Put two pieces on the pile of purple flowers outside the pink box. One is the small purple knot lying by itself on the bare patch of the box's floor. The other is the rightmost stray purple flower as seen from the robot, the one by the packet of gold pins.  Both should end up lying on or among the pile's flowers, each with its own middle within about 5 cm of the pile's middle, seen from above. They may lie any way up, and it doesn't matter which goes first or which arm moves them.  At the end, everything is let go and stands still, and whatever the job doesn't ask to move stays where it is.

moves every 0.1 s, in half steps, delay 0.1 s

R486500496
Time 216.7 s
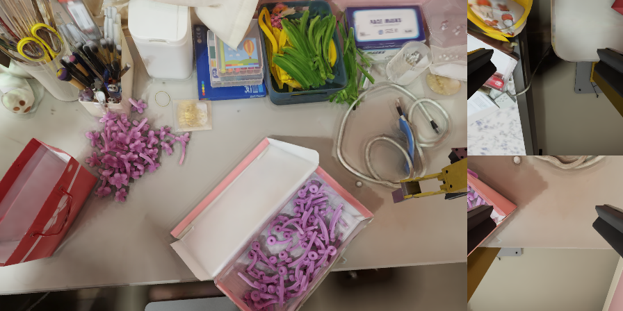C573 R593662279499600496600502507091e630610247 L360661244500600497600500503091e325614218

R472500490
R437498480502496499484
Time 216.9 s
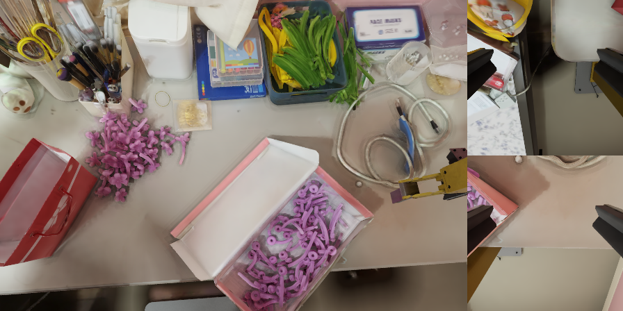C573 R591662278499600496600502507091e629610247 L360661244500600497600500503091e324614218

R407498473503494500484e452494521
R383498467501492502473e436490524
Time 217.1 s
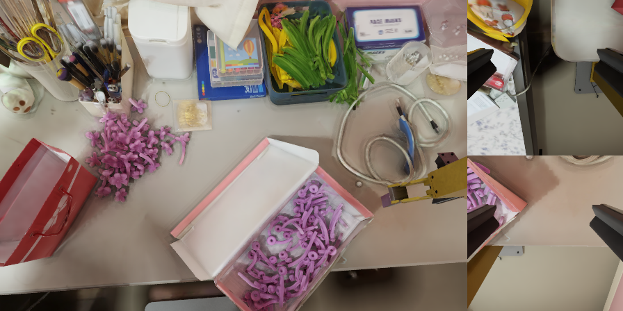C573 R584662276499600496600501508081e624611249 L360661244500600497600500503091e324614218

R385494466502492499485
R372496463503490500476
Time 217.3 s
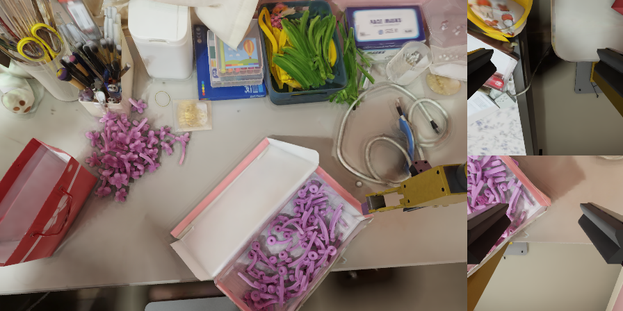C573 R570662271500600497600501509059e615611252 L360661244500600497600500503091e324614218

R369498463504490502485
R371508462504490502473e409490511
